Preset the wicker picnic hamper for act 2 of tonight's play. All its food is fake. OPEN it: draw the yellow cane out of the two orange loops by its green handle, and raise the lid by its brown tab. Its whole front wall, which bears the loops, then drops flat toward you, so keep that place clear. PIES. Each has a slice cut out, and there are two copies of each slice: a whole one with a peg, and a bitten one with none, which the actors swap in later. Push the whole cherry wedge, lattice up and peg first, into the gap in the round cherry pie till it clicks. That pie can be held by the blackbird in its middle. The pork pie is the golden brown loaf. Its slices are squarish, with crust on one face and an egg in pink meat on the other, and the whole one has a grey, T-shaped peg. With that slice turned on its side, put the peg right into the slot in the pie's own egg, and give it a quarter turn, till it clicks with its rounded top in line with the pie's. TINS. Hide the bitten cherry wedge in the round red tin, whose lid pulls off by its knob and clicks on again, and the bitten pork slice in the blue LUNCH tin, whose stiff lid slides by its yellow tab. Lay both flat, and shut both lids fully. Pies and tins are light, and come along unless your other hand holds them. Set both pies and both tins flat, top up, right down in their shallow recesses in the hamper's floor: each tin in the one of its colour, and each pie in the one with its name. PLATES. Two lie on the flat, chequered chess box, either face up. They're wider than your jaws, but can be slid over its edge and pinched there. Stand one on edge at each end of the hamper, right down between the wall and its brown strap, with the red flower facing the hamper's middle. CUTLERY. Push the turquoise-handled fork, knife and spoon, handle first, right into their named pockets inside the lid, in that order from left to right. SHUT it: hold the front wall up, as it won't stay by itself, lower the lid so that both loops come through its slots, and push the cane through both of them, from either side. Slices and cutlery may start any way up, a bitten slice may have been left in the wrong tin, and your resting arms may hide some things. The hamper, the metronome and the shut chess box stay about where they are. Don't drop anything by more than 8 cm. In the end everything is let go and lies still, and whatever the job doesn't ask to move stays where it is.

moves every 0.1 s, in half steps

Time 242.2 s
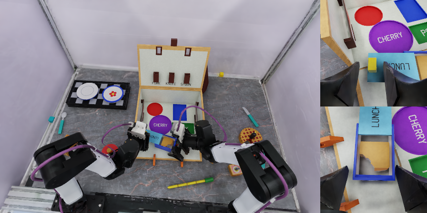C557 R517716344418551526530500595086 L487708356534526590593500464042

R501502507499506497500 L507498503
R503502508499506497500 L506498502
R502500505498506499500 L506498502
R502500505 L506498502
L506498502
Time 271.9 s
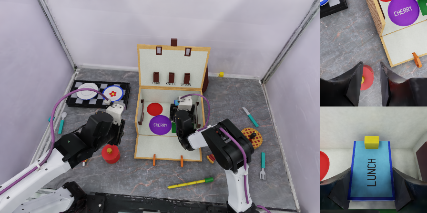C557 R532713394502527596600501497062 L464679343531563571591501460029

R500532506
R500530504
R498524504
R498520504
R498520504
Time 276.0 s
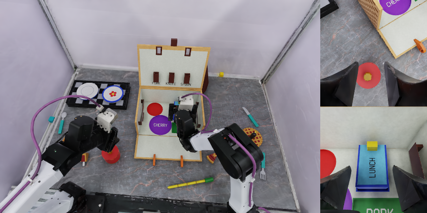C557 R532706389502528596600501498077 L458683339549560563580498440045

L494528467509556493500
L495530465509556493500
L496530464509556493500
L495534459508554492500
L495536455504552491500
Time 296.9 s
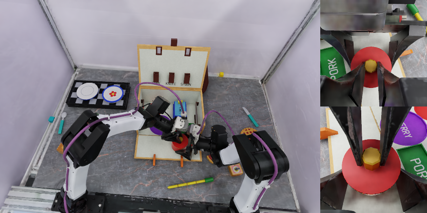C557 R525716347408528528529499596080 L529703345582549471467499405021

hold
hold
R503500499497500501460
R503500499497500501460
R503500499497500501460
R501500498500500500460
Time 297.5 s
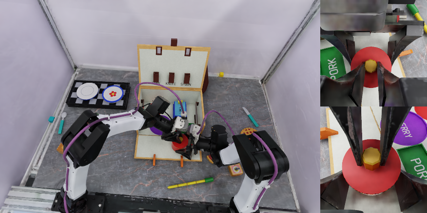C557 R525716347408528528529499596074 L529703345582549471467499405021

R501500498500500500460
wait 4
L501492498
L499482497
L501466498
L500450500
L503420503
R503502503 L504390506
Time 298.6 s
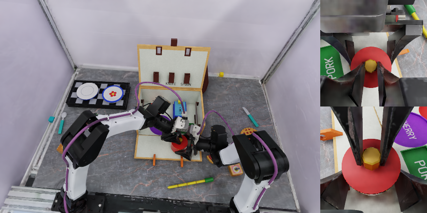C557 R524716345407526525526500597074 L529702343580552470468496405021

R505502509502506496490 L507394509505500493490
R509506510500508496490 L507402509506500490490
R510508508500506496490 L510420508508502486490
R505500504 L514440512508502486490
R503500503 L517450516508502486490
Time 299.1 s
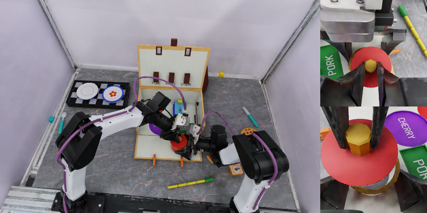C557 R525716346408527527528500596074 L527696342579553470468493405021

R503500503 L520448519509502484490
L520450519511502485490
L514460512508502486490
L508472506505502489490
L506482502503502493490
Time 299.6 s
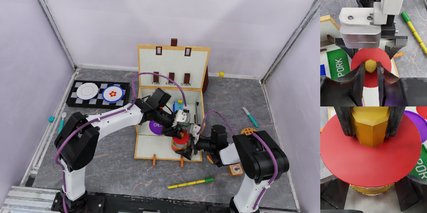C557 R525716346408528527528499596074 L529690345581551472468499405021

L506490500
L505498498
hold
hold
hold
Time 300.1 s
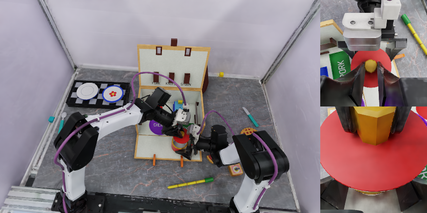C557 R525716346408528527528499596074 L529689345582549472467500405021

hold
hold
R500500500500500500514
R500500500500500500506
R500500500500500500506
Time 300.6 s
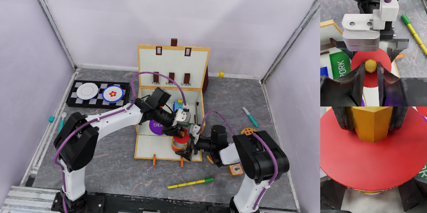C557 R525717346408529528529500596083 L529689345582549472467500405021

R498496499
R496494500
R496494500
R496494500
R496496498501498503500
R495498496
R505482493499498502500
R515466489
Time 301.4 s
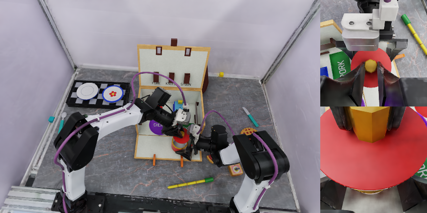C557 R526716346409529529530500595080 L529689345582549472467500405021

R525446487
R528434485500496500500
R526444480496494500500
R521456476494494500500
R514480478489494500500
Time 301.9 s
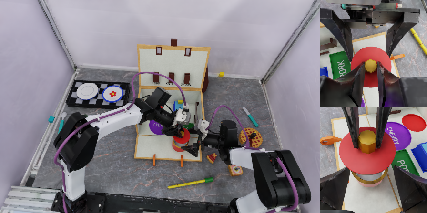C557 R531703346409527530530495595080 L529689345582549472467500405021

R506498481489496500500
R500508485489496500500
R498508488491496501500
R497506492494496500500
R498502495496496500500
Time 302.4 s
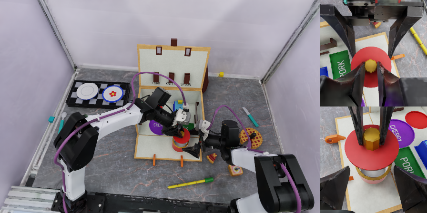C557 R532703345408528529529498596080 L529689345582549472467500405021

R497500497
hold
hold
hold
hold
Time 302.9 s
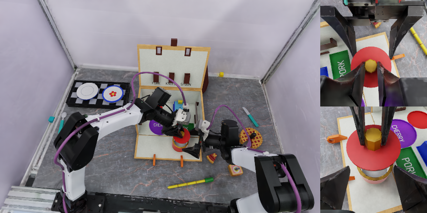C557 R531703344408528527528500596080 L529689345582549472467500405021

hold
R511500494494512500476
R521498485488524497476
R532500474480538496483
R544506466472550495500
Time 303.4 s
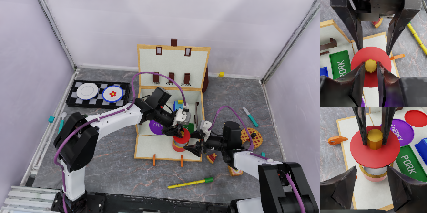C557 R533700342410529533535501594057 L529689345582549472467500405021

R548514463467554495500
R549522464463556495500
R548526463461556495500
R548530463461556495500
R547532465461558495500
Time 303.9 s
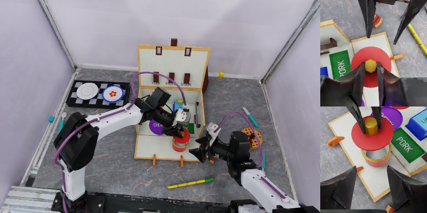C557 R540697337423535553559509580057 L529689345582549472467500405021

R549538464461558495500
R547540465460558497500
R547540465460556497500
R546542467461556495500
R547542470463558495500
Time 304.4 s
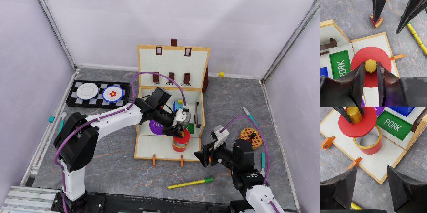C557 R547697332440545566579518559057 L529689345582549472467500405021

R546538473466558494500
R547532481469558496500
R547526485471560497500
R547516491474560496500
R545508495478560495500
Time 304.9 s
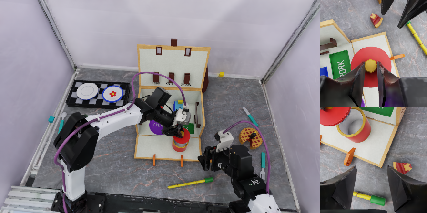C557 R552701327460557571591524533057 L529689345582549472467500405021

R545500501483560495500
R547500502483562495500
R546500504484562496500
R545502506483560495500
R543506505483560495500
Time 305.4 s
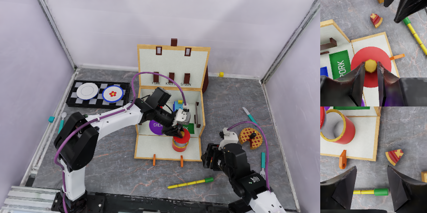C557 R557701326480567572597524504057 L529689345582549472467500405021

R543506505483560495500
R541504506485558494500
R540504508487558495500
R537504509488558493500
R537506511486558492500
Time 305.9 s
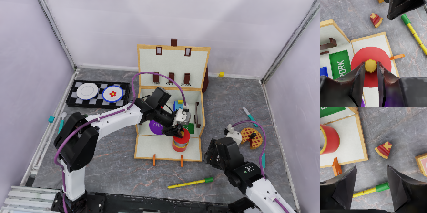C557 R561703326500577564594521474057 L529689345582549472468500405021

R537506511486558492500
R538506512487558490500
R541506511489558491500
R540504512489558489500
R540504514489558489500
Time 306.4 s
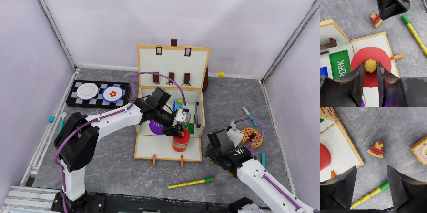C557 R563705328517585550584514448057 L529689345582549472468500405021

R539508516488556486500
R540510519488556486500
R542512519489552485500
R539512521491546485500
R536508513495536485500
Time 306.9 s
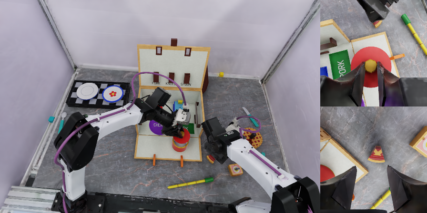C557 R565708332529589535569506428057 L529689345582549472468500405021

R533508505499526487500
R532510500502518486500
R532512500502516486500
R530512501502514486500
R530516501502512486500
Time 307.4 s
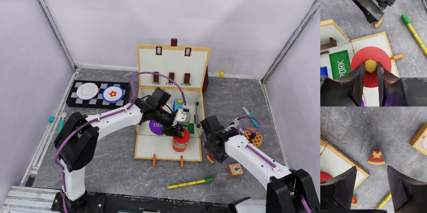C557 R566709333531590531564504423057 L529689345582549472468500405021

R530518501504510486500
R530516500504510484500
R529516499504510486500
R528516494502508486500
R529516493500508485500
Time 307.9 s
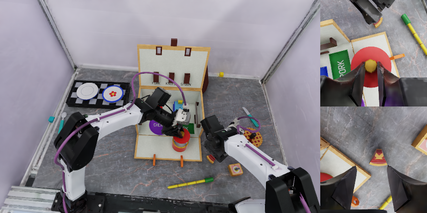C557 R566710334531590531564505423057 L529689345582549472468500405021

R530514491500508485500
R530514491500508485500
R527512492502508486500
R523506497503506488500
R514500502503504493500
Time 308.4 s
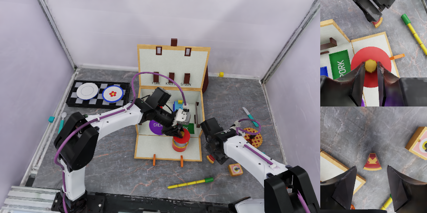C557 R569712332536588530562501421057 L529689345582549472468500405021

R507498503
R503498503
hold
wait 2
R496504500
R496510500
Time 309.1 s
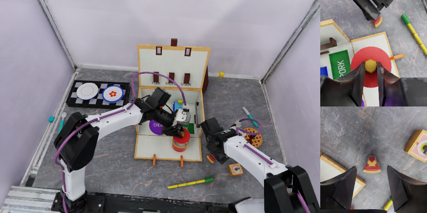C557 R570712333538587531561501421057 L529689345582549472468500405021

R497518501
R498524499
R498520499
R498518499
R497516501
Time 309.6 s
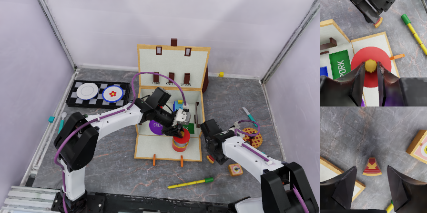C557 R570715333538587530561501421057 L529690345582549472468500405021

R498520499499498502500
R499518497
R498518499
R498516499
R498514499
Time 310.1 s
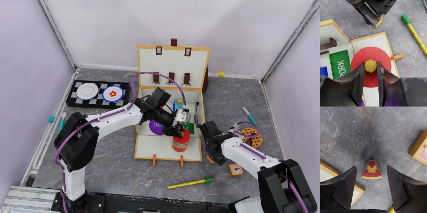C557 R570718333538587530561501420057 L529690345582549472468500405021

R498510499
R498506499
R498504499
R497504497
R498504495
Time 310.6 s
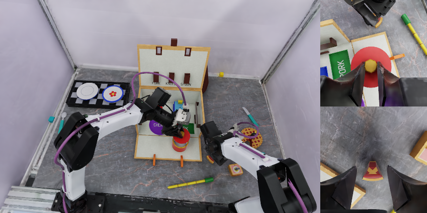C557 R570719333538587531560502420057 L529690345582549472468500405021

R498504495
R498502495
hold
hold
hold
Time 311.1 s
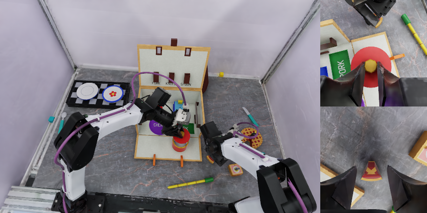C557 R570719333538587530561501421057 L529690345582549472468500405021

hold
R498500499499500502460
R498500499499500502460
R498500499499500502460
R500498500500500500474
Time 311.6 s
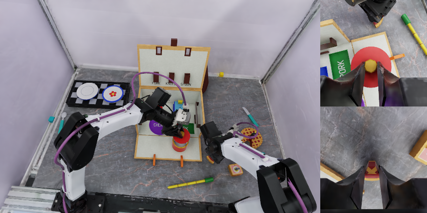C557 R570719333537588530561501421027 L529690345582549472468500405021

R500498500500500500474
R500498500500500500474
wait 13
R501488498498500499490 L477494503498486504490
R500478494 L454490507498474506490
R493450491494500500490 L429484505496460509490
R484422491492500499490 L417460513501450509490
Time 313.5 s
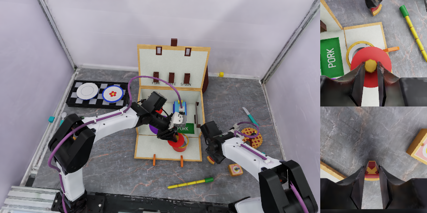C557 R570718332537588529561500421027 L524694342580554475475492404021

R483428495493500497490 L441444523508458501490
R471434497493500497490 L450446522509462499490
R461442495493498497490 L449462518506464502490
R451436503494500498490 L439478511500462504490
R442440515496500498490 L433474509500462504490
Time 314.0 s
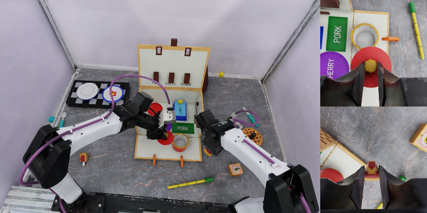C557 R562701336535588531564502423027 L511688343581558494499491400021

R439452516494500498490 L433468509502462505490
R435458516495500496490 L435468510502462505490
R456474508495502496490 L451476508502472505490
R450480512497502497490 L446482504500470506490
R446486516497502497490 L438486503497468507490
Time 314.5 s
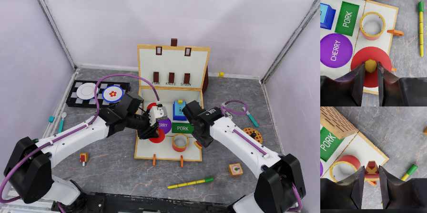C557 R551694341533589532565503424027 L502684343579561508517492402021

R433486526499500497490 L429486499496464509490
R422496531501498498490 L418478500498458510490
R423506529501498498490 L409476499498454510490
R447510517 L429484499498464510490
R455518514499500497490 L428486501498464510490
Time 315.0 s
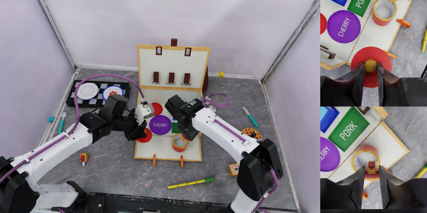C557 R538693347531589534568504427027 L490680342573565523536491407021

R466520510 L435488501499466508490
R468516510 L441490501500470506490
R472520506 L445486501500472504490
R480522502501500498490 L454486502500474504490
R484522502 L455492503500476504490
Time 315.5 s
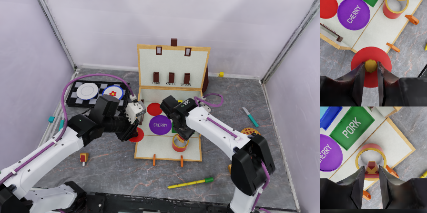C557 R534696349531589533568503427027 L481678342566568533551492414021

R486524503 L460492503500478504490
R489528500 L464490504503480503490
R493532495 L466492503503482503490
R494532493 L471492503503484503490
R495528491 L472492504503486503490
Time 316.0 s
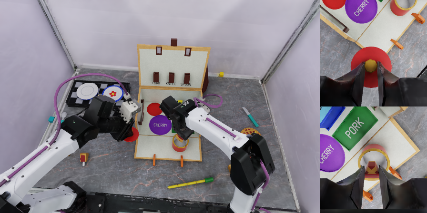C557 R533697350530589535568505427027 L476677342561569538558492419021

R494524493 L472492504503486503490
R495522491 L474492505504486502490
R495522491498500495490 L478490506504488500490
R495522491498500495490 L484490506504492500490
R497518492498500495490 L489494506504494500490
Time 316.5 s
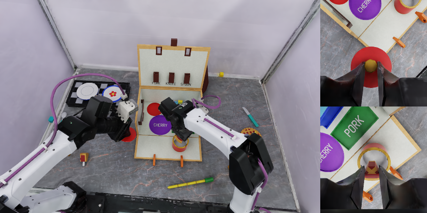C557 R532699349531589534569504428027 L473676342559570539561493421021

R502510496 L491494505504494500490
R504502502 L493494506504494500490
R506498502 L493494506504494500490
R505498504 L493494506504496500490
R506496502 L496496505
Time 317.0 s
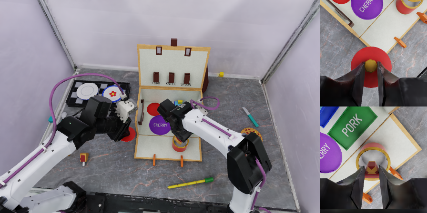C557 R532701348531589533568503427027 L473676342558570541563493422021

R504498502 L497498503
hold
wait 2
L503498503
L503498503
R499504502 L503498503
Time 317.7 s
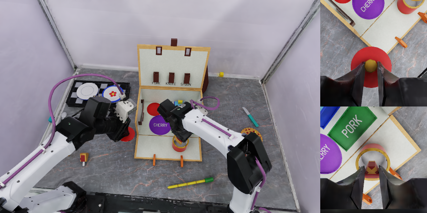C557 R532701349532589534568503427027 L472676342558570542563494423021

R498510504
R498524504502502501490
R498536506
R498548504
R496548505
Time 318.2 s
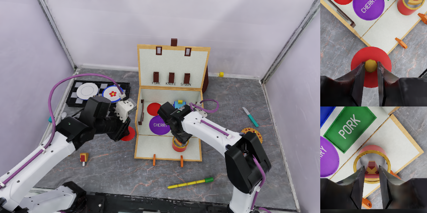C557 R533705348532588534568503427027 L472676342558570542563494423021

R496544505
R496538505
R496530505500500500490
R496528505
R497526503
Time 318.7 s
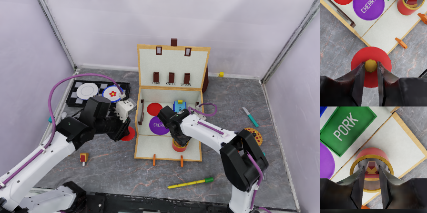C557 R532711348532588534568503427027 L472676342558570542563494423021

R499526502
R499524502
R497522501
R497516501
R499512502
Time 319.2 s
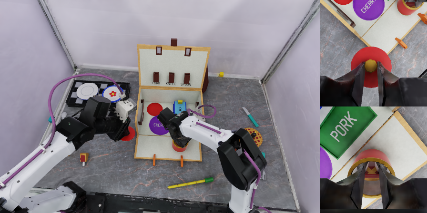C557 R532714348532588534568503427027 L472676342558570542563494423021

R499508502
R499508502
R500508500
R500508500
R500506500
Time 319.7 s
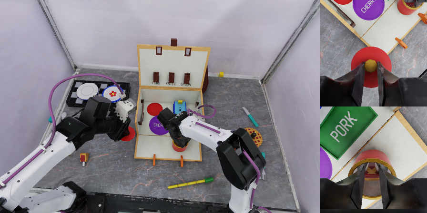C557 R532715349533588534568503427027 L472676342558570542563494423021

hold
hold
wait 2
R500498500500500500514
R500498500500500500506
R500498500500500500505
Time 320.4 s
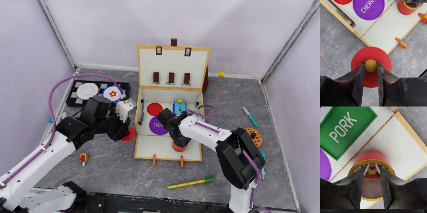C557 R532715349533588533568502427031 L472676342558570542563494423021

hold
R497480497
R495460496
R495440496
R493424497
R493434495
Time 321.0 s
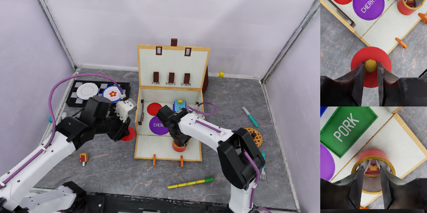C557 R532712349534588533568501427031 L472676342558570542563494423021

R497450492
R498464490
R496470494
R494470498
R494470500
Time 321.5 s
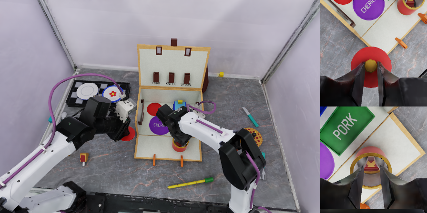C557 R532708348535588531568499427031 L472676342558570542563494423021

R493472501504500506500
R495478502
R496492500
hold
R499506497
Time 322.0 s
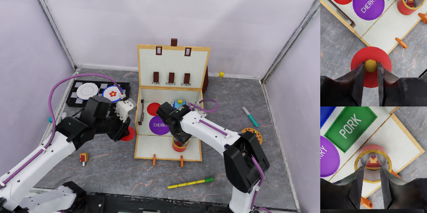C557 R532704348533588534568503427031 L472676342558570542563494423021

R499506497
R499506497
R499506497
R499506497
R501506498
R501506498
R500506500
R500504500
R512492496501488498500
R524478495503476497500
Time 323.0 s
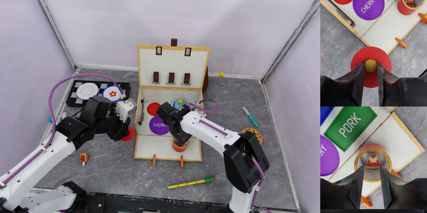C557 R531705348532589533568503427031 L472676342558570542563494423021

R537464489506462496500
R543450490510452498500
R542446493512452498500 L528496505505494498490
R543454496510454498500 L557494513509488493490
R536470497508462497500 L566492519511484494490
